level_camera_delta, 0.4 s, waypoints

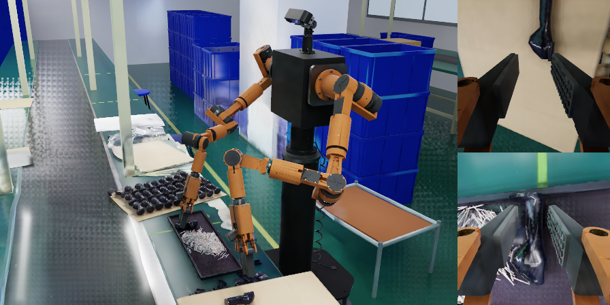R -184 886 1623, -27 92 -30, -30 21 93, 29. L 57 775 1139, 14 91 -38, -31 41 86, 32. Camera 915, 0 34 94, 100 0 0

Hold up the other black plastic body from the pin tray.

R500503500501499501501 L504502497501500499499
